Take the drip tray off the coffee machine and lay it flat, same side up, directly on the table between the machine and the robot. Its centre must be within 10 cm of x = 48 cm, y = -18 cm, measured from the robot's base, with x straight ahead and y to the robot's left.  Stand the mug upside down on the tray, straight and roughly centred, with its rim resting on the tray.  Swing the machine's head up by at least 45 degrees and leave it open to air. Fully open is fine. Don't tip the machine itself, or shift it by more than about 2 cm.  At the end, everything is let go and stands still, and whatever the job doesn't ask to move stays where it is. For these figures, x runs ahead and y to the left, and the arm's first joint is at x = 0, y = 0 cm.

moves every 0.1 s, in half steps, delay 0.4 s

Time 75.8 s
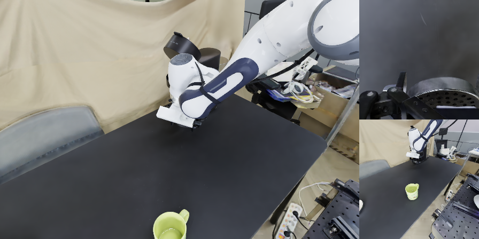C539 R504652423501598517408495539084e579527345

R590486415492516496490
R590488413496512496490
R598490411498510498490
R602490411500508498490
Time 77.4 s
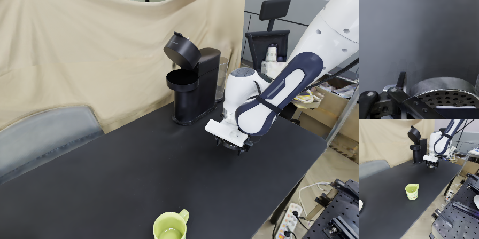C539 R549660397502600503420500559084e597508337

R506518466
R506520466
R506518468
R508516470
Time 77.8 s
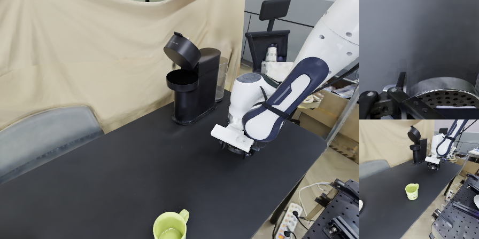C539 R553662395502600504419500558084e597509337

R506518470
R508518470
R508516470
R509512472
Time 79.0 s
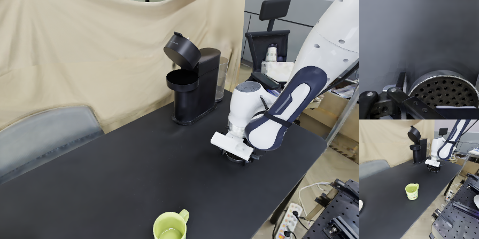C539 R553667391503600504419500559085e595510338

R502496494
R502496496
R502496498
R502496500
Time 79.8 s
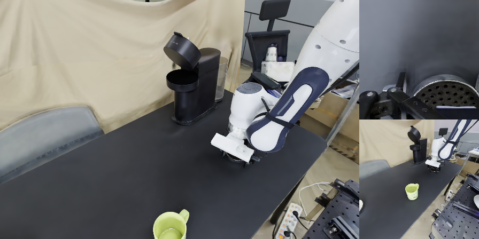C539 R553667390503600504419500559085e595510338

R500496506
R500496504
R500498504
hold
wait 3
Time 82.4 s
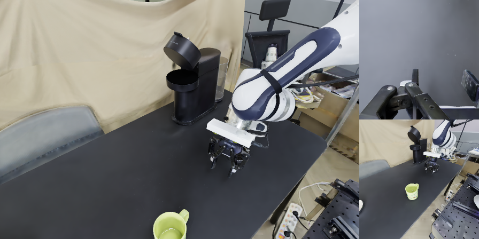C539 R533649362474589462420502560056e613506335

R429474442467502530500
R429472446469502530500
R444474467475502525500
R451472474479502523500
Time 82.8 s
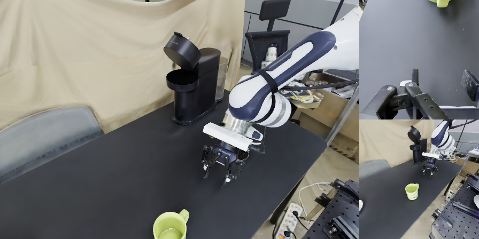C539 R526649351466580451420502559056e616511339

R455472482481502523500
R455470484481502521500
R457470488483502521500
R460470492483502519500
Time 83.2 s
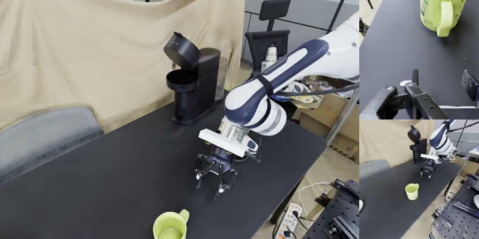C539 R519649342460571442419503559056e618516343

R462470496485502519500
R464468500487502519500
R464468500487502517500
R466468500487502517500
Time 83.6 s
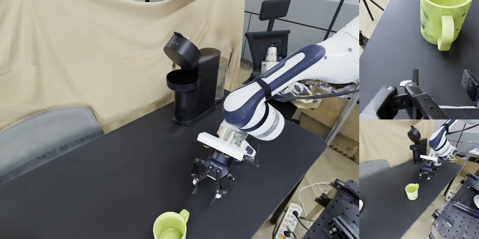C539 R516649337457566438419503559056e620520346

R468470506489502515500
R472470509491502514500
R475472513493502512500
R477472515493502512500
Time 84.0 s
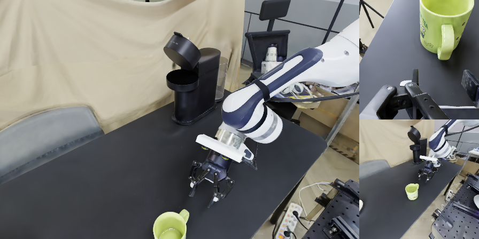C539 R514648335455562436419503559056e620523347

R479472517493502512500
R479472517495502512500
R483476515495502510500
R489484511496502506500
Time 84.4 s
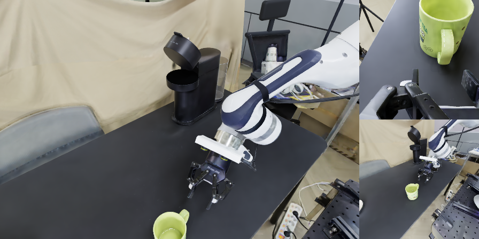C539 R513648334454560435419503559056e621524348

R494492504
hold
hold
R502502496
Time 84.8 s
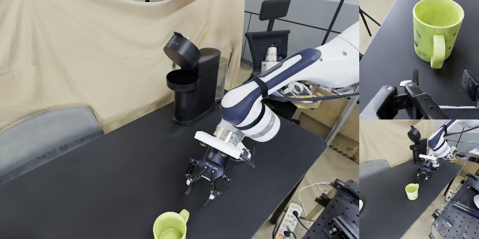C539 R511645335451557434420501559056e622525348

hold
hold
hold
hold
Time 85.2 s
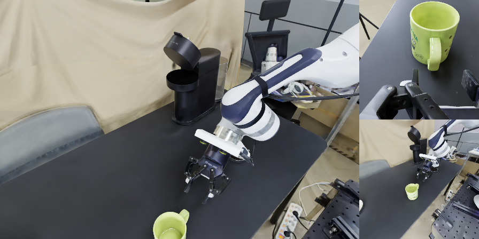C539 R510644336450555433420500560056e623526349

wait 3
R489520479
R474538461
R470542459
R460556454502500500500
R455562452
R464554464
R473542477
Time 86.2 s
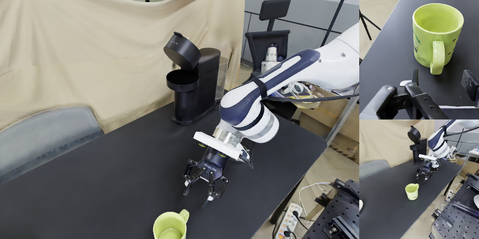C539 R509645333451555432419501559056e621527349

R486530493502504502460
R492520504502504502460
R495516510504504502460
R495516510504504502460
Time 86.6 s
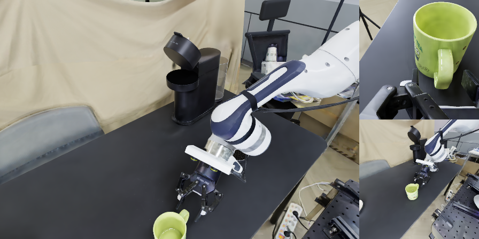C539 R504651325453555431418501557056e616531352

R495516510504504502466
R494514508502504500474
R496514506502504500483
R496514506502504500483
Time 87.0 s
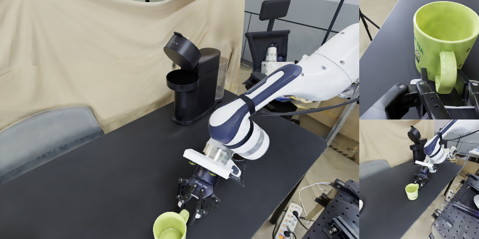C539 R503652324453555431418501557031e615532353

R496514504502502500483
R498512504
R498512502
R500510502
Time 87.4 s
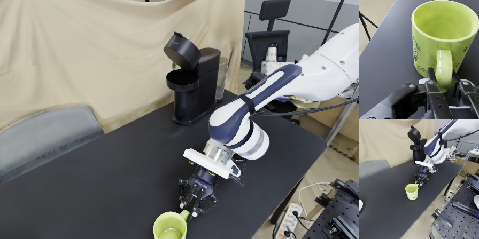C539 R503653324452555432419501558018e615532353

R500510502
R496492496513502489490
R494472492529502480490
R496454492541500470490
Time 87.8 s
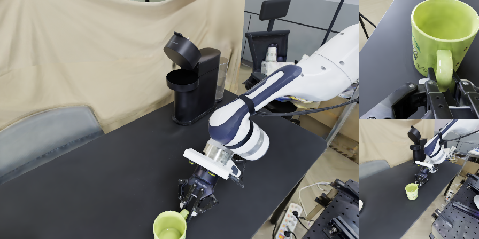C539 R503653325451556433419500559018e614532353

R506436492548498459490
R516428491552496453490
R524426493554496451490
R530430492556498451490
R532436492556500451490
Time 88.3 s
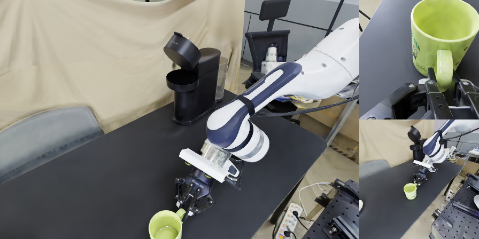C539 R500652325452564440421497561018e611527350

R530442492558502453490
R528446495558502453490
R528450499558502455490
R526448501558502455490
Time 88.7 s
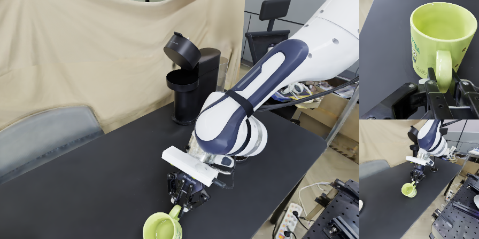C539 R498644324464581453419498559018e599508337

R526450501556504455490
R526452503556504455490
R520454507556506457490
R514456509556506459490
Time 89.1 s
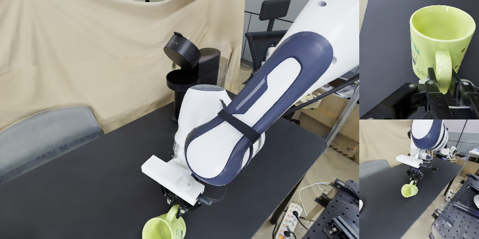C539 R497638321482596478418498558018e586494312

R509460512556506459490
R505464514556506461490
R501474516552506463490
R497484516548506467490
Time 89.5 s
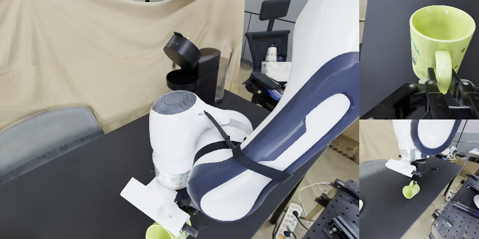C539 R498634318501600502417500556018e581490299

R495498518541506472490
R495506522535506478490
R495512524527506483490
R497516526523506487490
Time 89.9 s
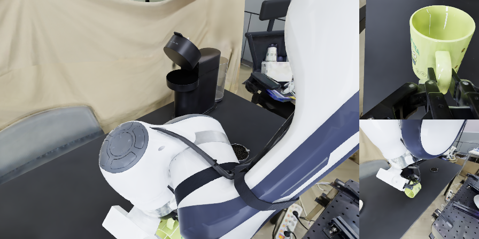C539 R498630316518595526417501556018e576491296

R499516528520506491490
R499518528516504493490
R501514528514504495490
R501510528514504495490e480512495
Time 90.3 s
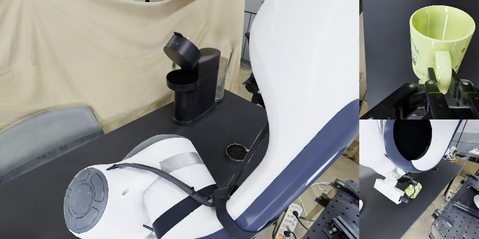C539 R498633314527589536418502557018e569495298

R499500526514504497490e485506489
R497494524514502499490
R495490516510502499515
R499490516510502499515
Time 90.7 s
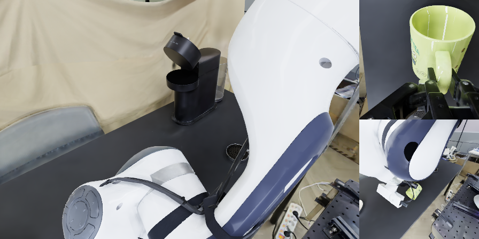C539 R498639315530588538419503558018e564499301

R501490516508502500515
R501490516508502500507
R503490516508502500500
R503490516508502500500
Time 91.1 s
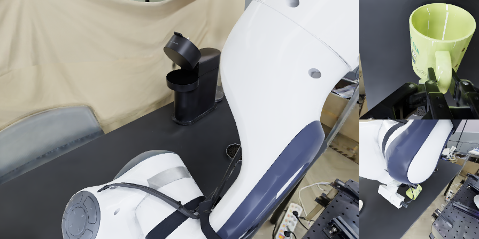C539 R497640316531586540419502558021e562500300

R503490516508502500500
R505492514508502498500
R505492510
R502494504
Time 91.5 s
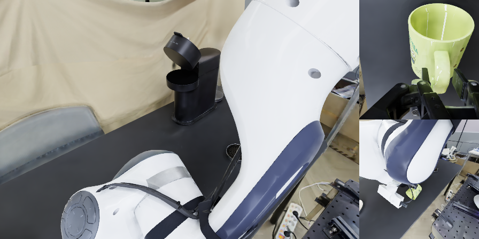C539 R497640316530586540419502558033e562500299

R500498500
R500502496487500511500
R498504496473500519500
R500506494459500528500
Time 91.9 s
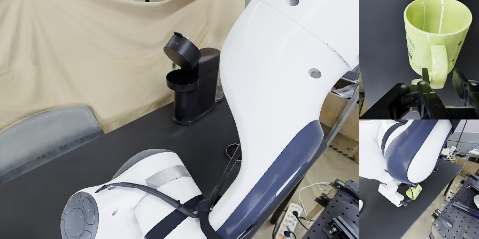C539 R497639318531585542419500559033e562500300

R508502494452498533500
R512498493450498535540
R513494489452498537540
R513494487454498536540e564468497
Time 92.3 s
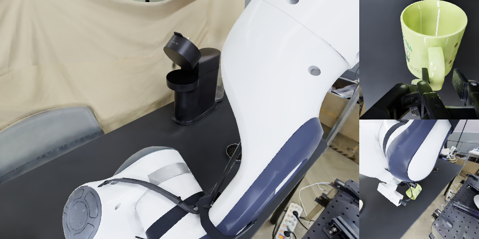C539 R496640318528588538420499559033e564499300

R513496485454498538540
R511496487456498538533
R510496491456498538524
R510498497458500538516
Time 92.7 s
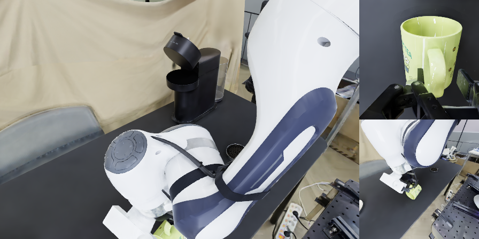C539 R495641318514598515420502560048e571496304

R506502500458500538508
R502508498456500540500
R496512496454502540500
R490514495452504543500e581572640
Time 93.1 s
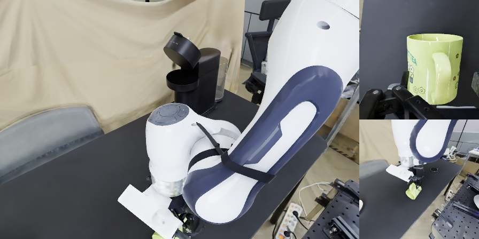C539 R496642316497600491419503559081e578495308

R486514495452504545500e592590648
R482512493450504545500
R478508493450506545500
R474504495450508545500
